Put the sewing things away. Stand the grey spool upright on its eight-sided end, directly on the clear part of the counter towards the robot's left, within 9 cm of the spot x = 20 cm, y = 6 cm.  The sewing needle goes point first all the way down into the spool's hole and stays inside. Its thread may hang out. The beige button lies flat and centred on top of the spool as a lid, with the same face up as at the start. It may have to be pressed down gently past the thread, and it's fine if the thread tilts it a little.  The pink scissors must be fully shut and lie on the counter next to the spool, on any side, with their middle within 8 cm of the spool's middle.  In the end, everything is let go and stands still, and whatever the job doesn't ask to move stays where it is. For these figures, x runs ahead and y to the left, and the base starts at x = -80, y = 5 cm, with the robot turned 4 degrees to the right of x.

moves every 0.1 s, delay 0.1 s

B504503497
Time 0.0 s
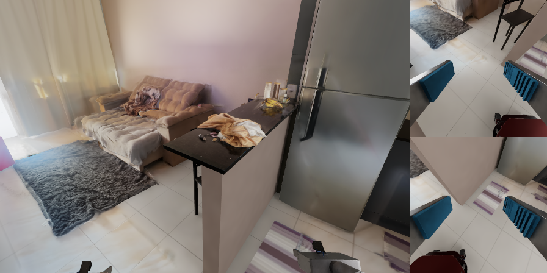C526 R595674369500569572600502498074e601631250 L405682359498567575600501503075e403633238 E500526

R502502499 L497499501 B508506494
R502502499 L497499502 B512509492
L498499501 B514511491
L498499501 B515512491
B514512490
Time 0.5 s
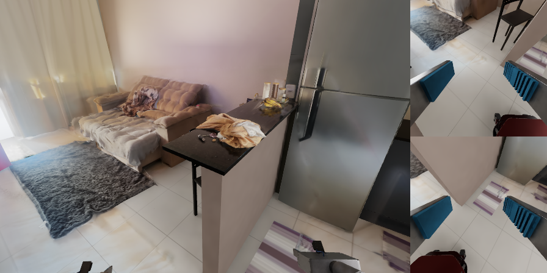C525 R593674368500569572600502498074e599631250 L403682359498567575600501503075e401633237 E500526

B514511490
B515511490
B515511490
B515511490
B515511490
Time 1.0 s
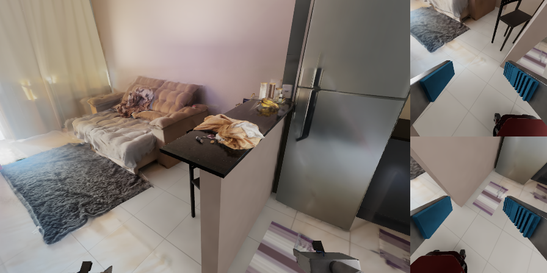C526 R592677366501569572600502498074e598634247 L402685357498567575600501502075e400637236 E500526

B514511490
B514511490
B514512490
B515512490
B515512490
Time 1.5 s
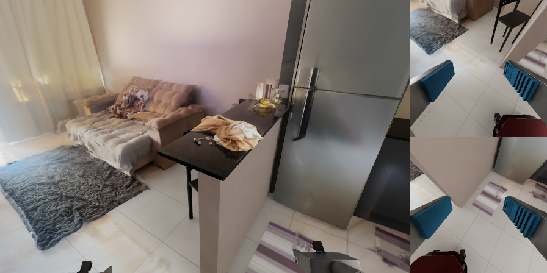C528 R591686364500569572600502498074e597643245 L402695355498567575600501502075e399646234 E500526

B515511490
B515511490
B514511490
B514511490
B514511490
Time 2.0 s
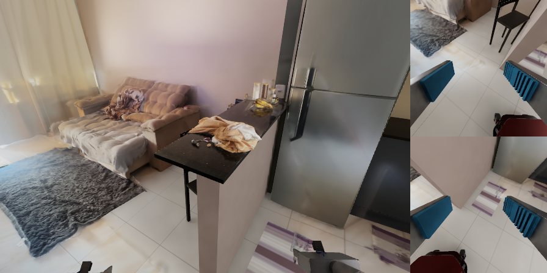C526 R596678369499569572600502500074e604635251 L407687358497567575600501504075e407638236 E500526

B515511490
B515512490
B515512490
B515512490
B515511490
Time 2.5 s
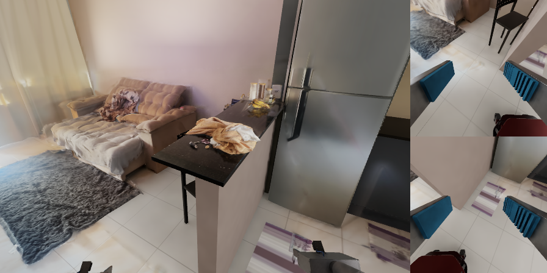C526 R592678366501569572600502498074e597635247 L402687357498567575600501502075e399638236 E500526

B515511490
B514511490
B514511489
B514511489
B514511490
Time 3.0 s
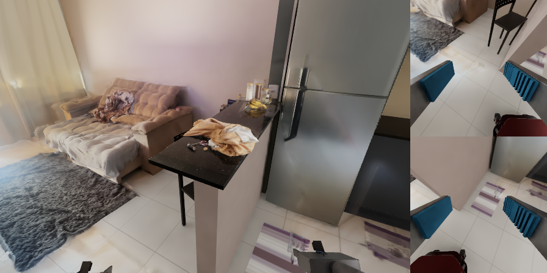C526 R594675365500569572600502498074e600632247 L404684356498567575600501503075e402635234 E500526

B515512490
B515512490
B515512490
B515512490
B514511490
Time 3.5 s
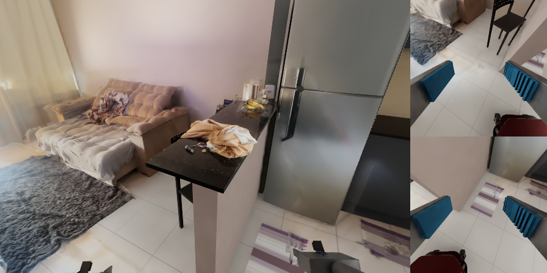C527 R593677367499569572600502499074e600635249 L403686356497567575600501503075e402637235 E500526

B514511490
B514511490
B515511490
B515512490
B515512490
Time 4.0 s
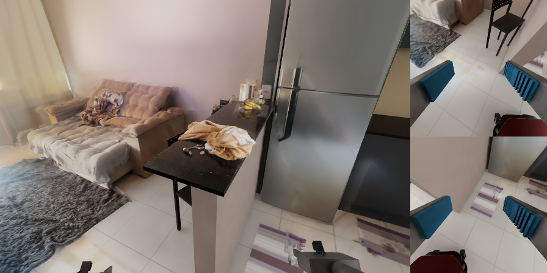C526 R593677366500569572600502498074e599634248 L403686357498567575600501503075e401637235 E500526

B515512490
B514511490
B514511490
B514511490
B514511490
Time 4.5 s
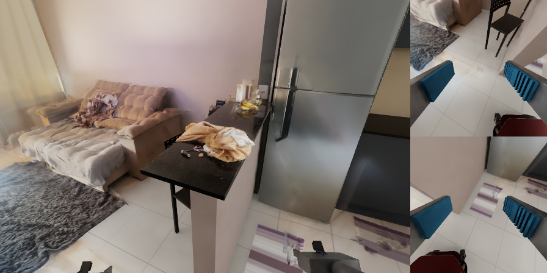C526 R592676370500569572600502499074e599634252 L402685359497567575600501503075e401636237 E500526

B515512490
B515512490
B515512490
B515512490
B514511489
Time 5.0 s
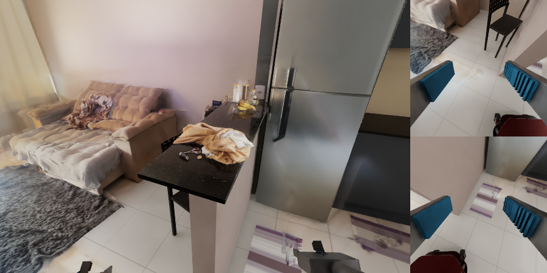C525 R592674368500569572600502499074e599631250 L402682358497567575600501503075e401633236 E500526

B514511490
B514511490
B514511490
B515512490
B515512490
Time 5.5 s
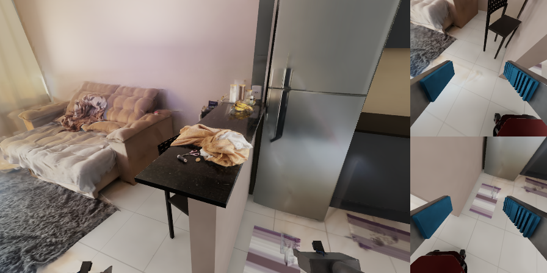C526 R593676366501569572600502497074e598633248 L403685359498567575600501502075e400636237 E500526

B515512490
B515512490
B514511490
B514511490
B514511490
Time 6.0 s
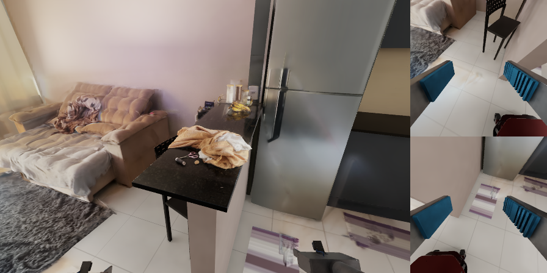C526 R594678367500569572600502499074e600635249 L404687357497567575600501503075e402638236 E500526

B514511490
B515512490
B515512489
B515512490
B514512490
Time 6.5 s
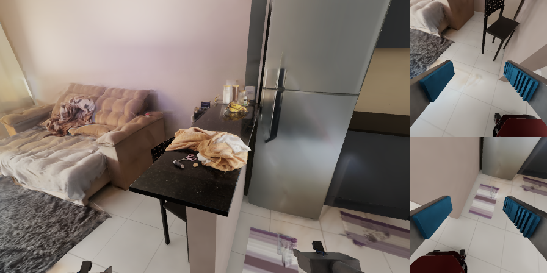C526 R592678365501569572600502497074e597636247 L402687358498567575600501502075e399638236 E500526

B514511490
B514511490
B514511490
B515511490
B515512490
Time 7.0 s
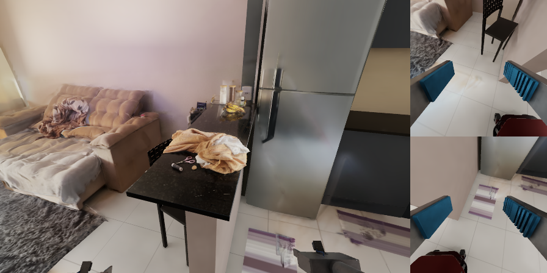C526 R594677367499569572600502500074e602635249 L405686356497567575600501504075e404637234 E500526

B515512490
B514512489
B514512490
B514511490
B514511490
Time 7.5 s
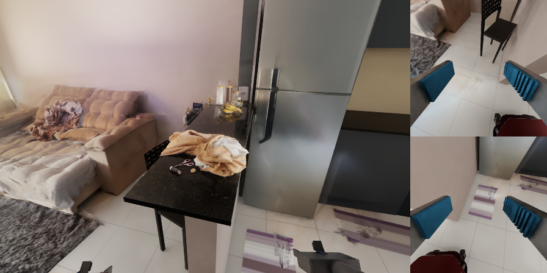C525 R595676370499569572600502500074e603634251 L405685357496567575600501504075e405636235 E500526

B514511490
B514512490
B515512490
B515512490
B515512490
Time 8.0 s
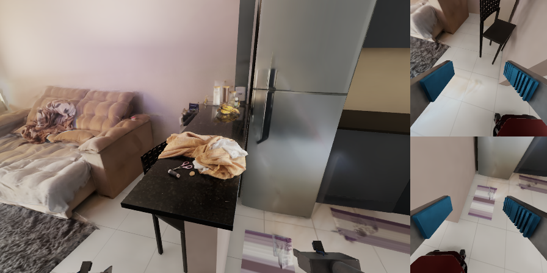C525 R595675368501569572600502498074e601633249 L405684359498567575600501502075e403635238 E500526

B514511490
B514511490
B514511490
B514512490
B515512490
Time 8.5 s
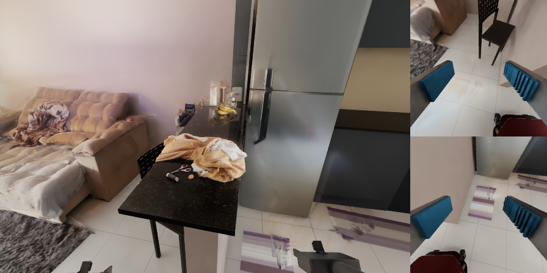C525 R593677363500569572600502498074e599634245 L404685354498567575600501502075e402636233 E500526

B515512490
B515512490
B514512490
B514511490
B514511490
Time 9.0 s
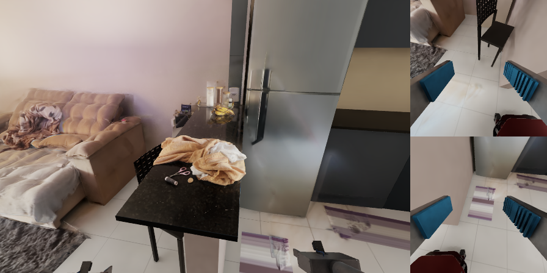C526 R594681368501569572600502497074e599638249 L404689360499567575600501501075e401641239 E500526

B514511489
B514512489
B514512490
B514512490
B514512490
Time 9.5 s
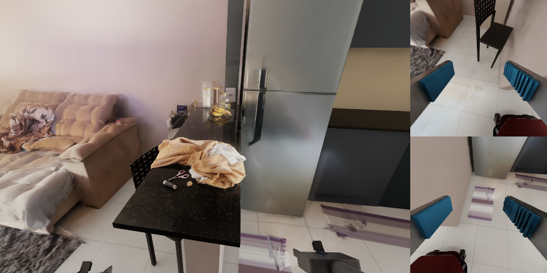C526 R593677367500569572600502498074e600634248 L404685357498567575600501503075e402636236 E500526

B515511490
B515511490
B515511490
B514512490
B514512490
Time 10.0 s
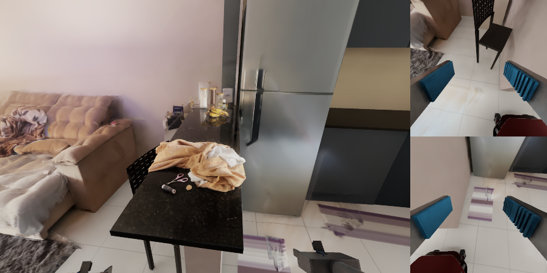C526 R592677366500569572600502498074e598635247 L403686356498567575600501502075e401637235 E500526

B514512490
B514512490
B514512490
B514512490
B514511490
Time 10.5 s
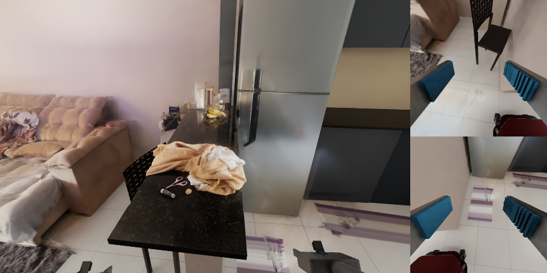C526 R594675368500569572600502499074e601632249 L404684357497567575600501503075e403635236 E500526

B514511490
B514511490
B514512490
B514512490
B515512490
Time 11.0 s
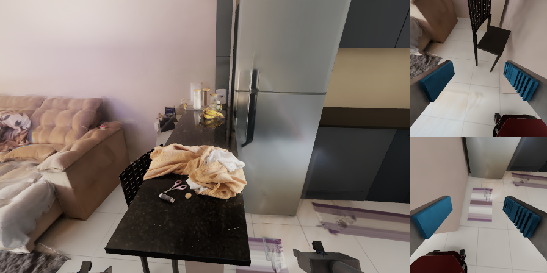C526 R594676366500569572600502498074e600633247 L405685357498567575600501502075e403636235 E500526

B515512490
B515512490
B514512490
B514512490
B514511489
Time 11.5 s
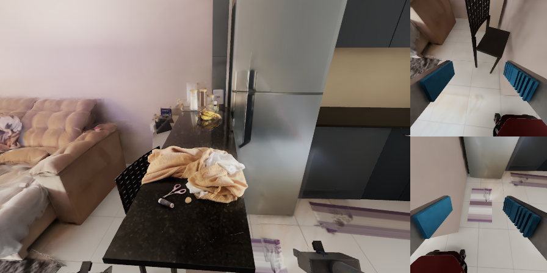C526 R593680367500569572600502499074e599638249 L403689356497567575600501503075e402640235 E500526

B514511489
B514511490
B514512490
B514512490
B514512490
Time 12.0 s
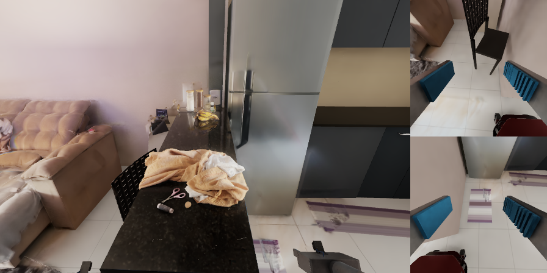C526 R594677368500569572600502498074e599635249 L404686359498567575600501502075e401637238 E500526

B514512490
B514512490
B514512490
B514511490
B514511490
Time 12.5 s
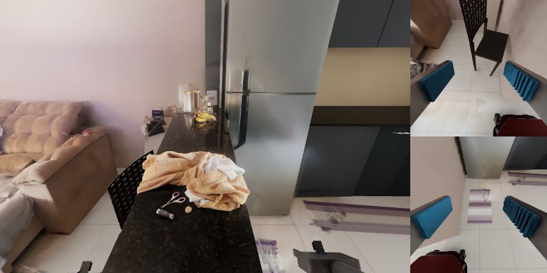C526 R594677365500569572600502498074e599634247 L404686356498567575600501502075e402637235 E500526

B514511490
B514512490
B514512490
B515512490
B515512490
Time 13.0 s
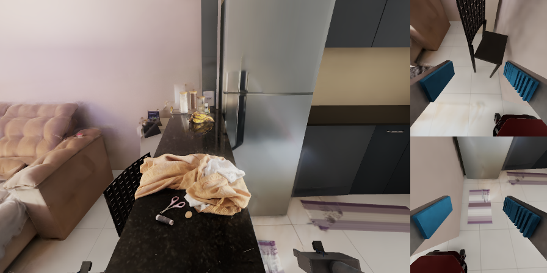C526 R591681367500569572600502498074e597638249 L401689358498567575600501502075e399640237 E500526

B514512490
B514512490
B514511489
B514511489
B514511490
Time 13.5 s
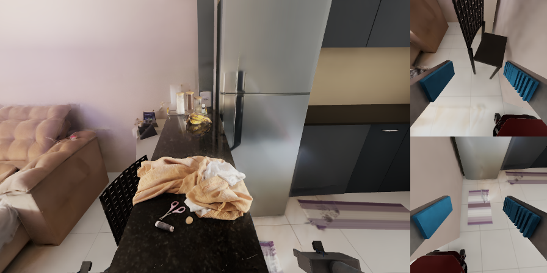C526 R591673370500569572600502499074e597631251 L401682360497567575600501503075e399633238 E500526

B514511490
B515511490
B515511490
B515511490
B515511490
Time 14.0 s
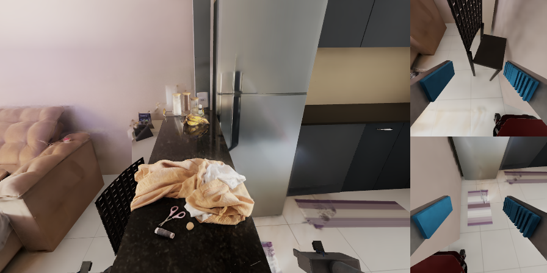C526 R596676367499569572600502499074e604634249 L407685356497567575600501504075e406636234 E500526

B515511490
B511508493
B507505496
hold
hold
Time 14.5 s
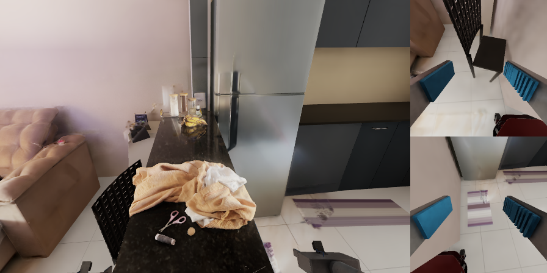C526 R593672371500569572600502499074e600629253 L403681361497567575600501503075e402632239 E501529

hold
hold
E551664
E551664
E518618
E501547
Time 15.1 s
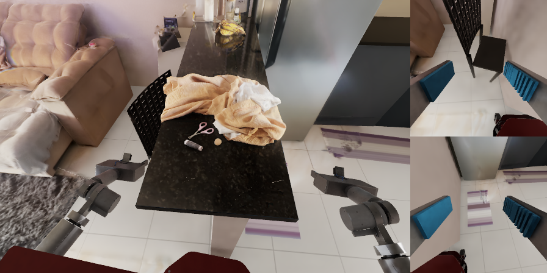C550 R616670345512569571598502481074e602627227 L427679368510567574599501485075e404630248 E510551

E500509
hold
hold
R500493500e500493500 L500493500e500493500
R500486499e500486500 L500486500e500486500
R500482500e500483500 L500482500e500482500
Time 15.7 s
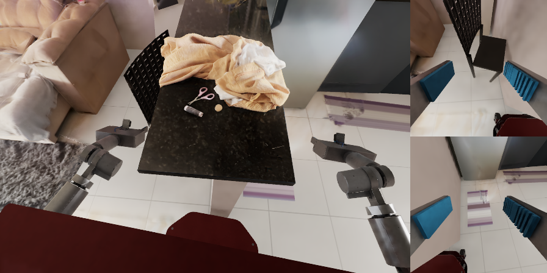C558 R612664344512569571598502481074e598621226 L424673367510567574599501486075e401623248 E510559

R500482500e500482500 L500483500e500482500
R500482500e500482500 L500483500e500482500
R500483500e500483500 L500482499e500483500
R500483500e500483500 L500482500e500483500
R500482500e500482500 L500483500e501482500
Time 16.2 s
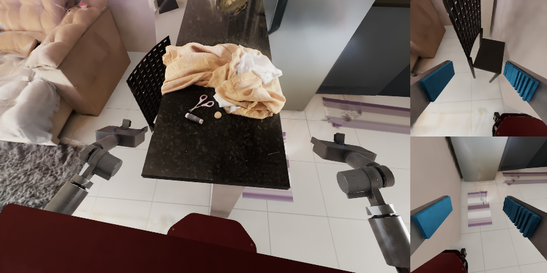C558 R615660348513569571598502481074e601617230 L427669371510567574599501485075e404620252 E510559

R500482500e500482500 L501482500e500482500
R500482500e500482500 L500482500e500482500
R500482500e500482500 L500482500e500482500
R500482500e500482500 L500482500e500482500
R500482500e500483500 L500482500e500483500
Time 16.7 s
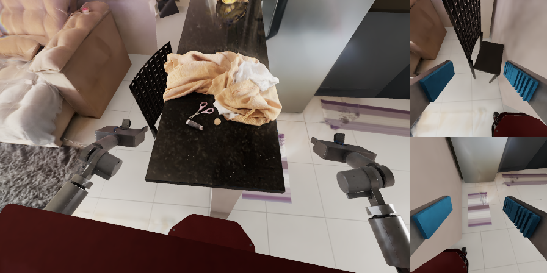C558 R614662348513569571598502481074e600619230 L426671372511567574599501485075e403622253 E510559

R500482500e500483500 L500483500e500483500
R500483500e500482500 L500483500e500482500
R500483500e500482500 L500482500e500482500
R500482500e500482500 L500482500e500482500
R500482500e500482500 L500482500e500482500
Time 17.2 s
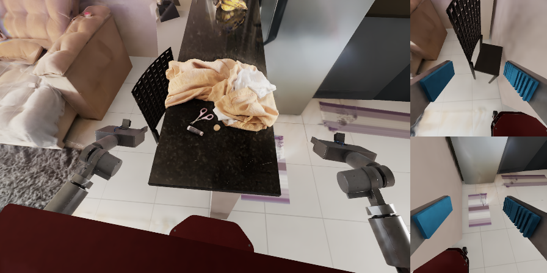C558 R612661344512569571598502482074e599618226 L423670366510567574599501486075e401621247 E510559

R500482500e500482500 L500482500e500482500
R500483500e500483500 L500483500e500483500
R500483500e500483500 L500483500e500483500
R500487500e500486500 L500486500e500486500
R500493500e500493500 L500493500e500493500
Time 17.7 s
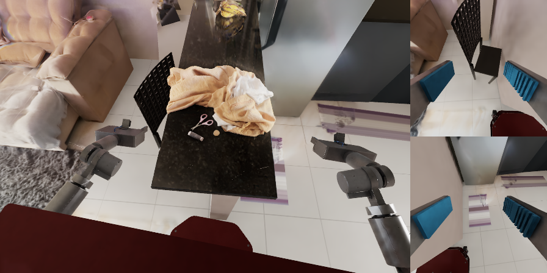C559 R615666344512569571598502482074e602624226 L426675365510567574599501487075e405626246 E510559

Re500496500 Le501496500
Re499496499 Le501496500
Re499496499 Le500496500
Re499496499 Le500496500
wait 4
L501490500
L501481501
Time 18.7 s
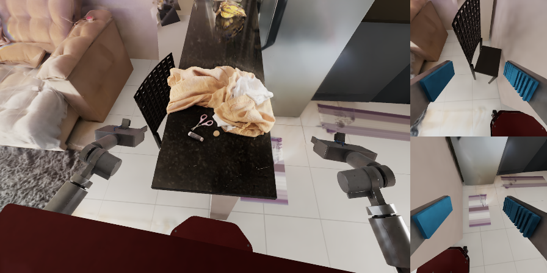C559 R615666344512569571598502482074e602624226 L426674365509567574599501487075e404626247 E510559

L500463502
L500448503
L501441504499501501500
L501440503497503502500
L504438504495505504500
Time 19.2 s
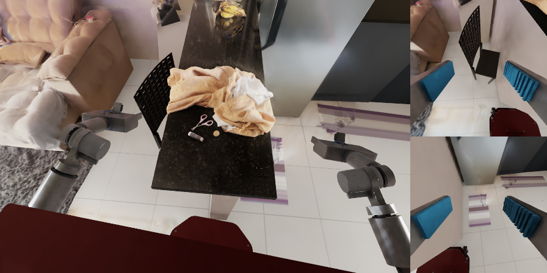C559 R615666344512569571598502482074e602624226 L426650366509568572599502485075e403624256 E510559

L506440503493507506500
L521446501491510508500
L535454498490512508500
L548472495489514508500
L555486493488515508500
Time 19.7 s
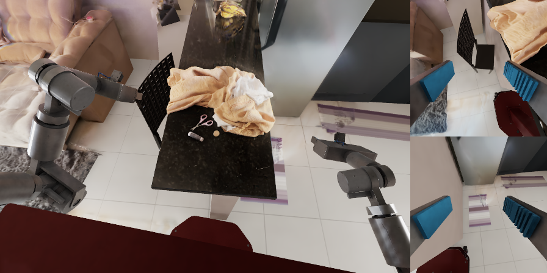C559 R615666344512569571598502482074e602624226 L438623367512581558594510467075e407611287 E510559

L557493492487516507500
L558498491487516507500
L558499491488516506500
L558500491488516505500
L558499490489515503495
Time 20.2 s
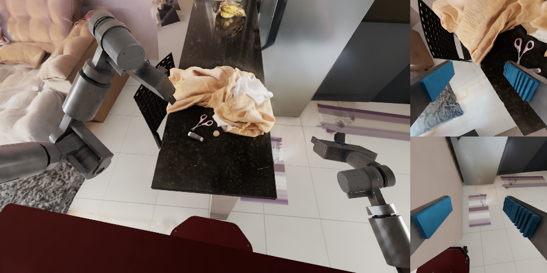C559 R615666344512569571598502482074e602624226 L468623362513594532578510438075e426594303 E510559

L560499490490514502495
L558507491492511502500
L557514491493510501500e527465504
L541530493496506500500e513482502
L523543497499502500500
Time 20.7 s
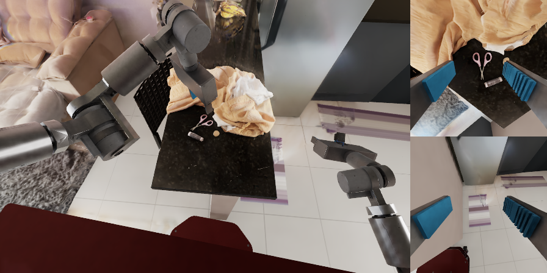C559 R615666344512569571598502482074e602624226 L499628357515598513562501421071e444578307 E510559

L510536498
L502522499
L500510500e494501503
Le495496504
hold
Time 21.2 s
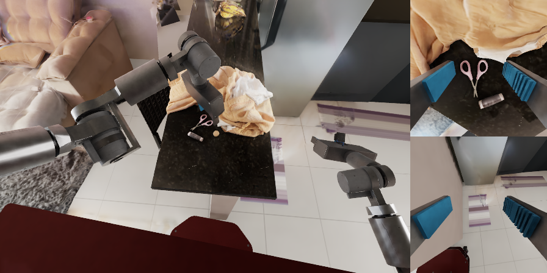C559 R615666344512569571598502482074e602624226 L503642356515598511561500420071e445579306 E510559

hold
hold
hold
hold
L499501500
L498503501499500500495
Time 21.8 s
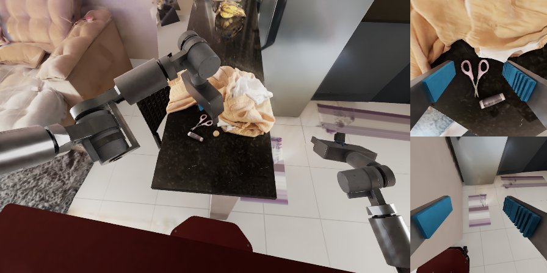C559 R615666344512569571598502482074e602624226 L503642356515598512561500420071e444579306 E510559

L498503501
L498503500
L498503501e494492506
L498503501500500501500e494489507
L497502502
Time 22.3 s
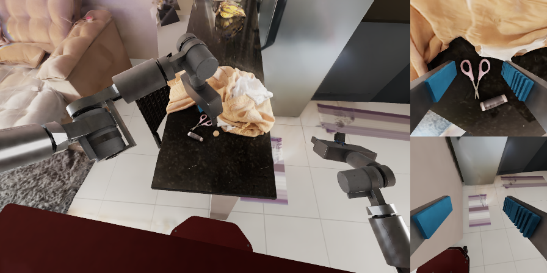C559 R615666344512569571598502482074e602624226 L502644356515598511561499420068e443578308 E510559

L498502501
L499503500499500501500
L499503500e502493502
L500503501
L499503501
